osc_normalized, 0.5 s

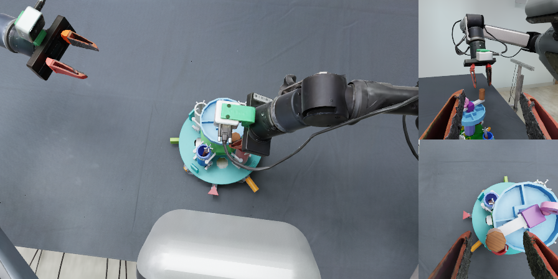R 369 -10 318, 0 50 -87, 100 -1 -1, 41. L 441 266 423, -31 -94 13, -95 31 1, 46. Camera 159 23 1027, 26 3 -96, 10 -99 0

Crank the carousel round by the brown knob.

[0.004, -0.003, -0.018, 0.000, 0.000, 0.000, -0.02, 0.000, 0.000, 0.000, 0.000, 0.000, 0.000, -0.12]
